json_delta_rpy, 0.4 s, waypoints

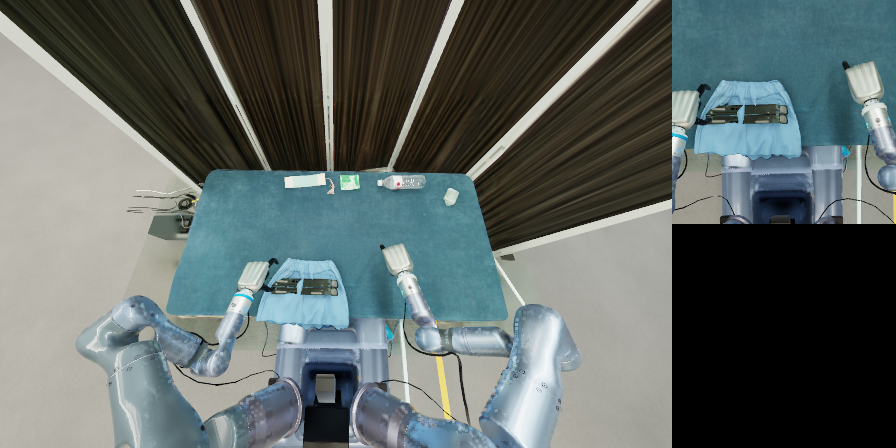R 369 -207 105, 1 15 -99, 94 34 6, 90, tips -22 75 136, -30 152 139, -33 76 90, -45 76 72, -61 78 61. L 300 225 97, 3 -42 -91, 100 -3 5, 81, tips -3 78 134, 10 147 140, 18 76 89, 32 78 74, 50 79 67. Camera 227 -7 858, 36 1 -93, 3 -100 0

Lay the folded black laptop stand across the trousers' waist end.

{"right": {"position": {"x": 0.2, "y": 0.1, "z": 0.1}, "rotation": {"roll": 0.0, "pitch": 0.1, "yaw": 0.0}, "grip": 0.99, "thumb": {"thumb_x": 0.0, "thumb_y": 0.1, "thumb_z": -0.1}, "index": {"index_x": 0.0, "index_y": -0.1, "index_z": 0.0}}, "left": {"position": {"x": 24.2, "y": 78.0, "z": 23.9}, "rotation": {"roll": 4.8, "pitch": -7.5, "yaw": -1.7}, "grip": 0.98, "thumb": {"thumb_x": 0.2, "thumb_y": -2.3, "thumb_z": 1.6}, "index": {"index_x": -0.2, "index_y": 3.1, "index_z": -0.6}}}
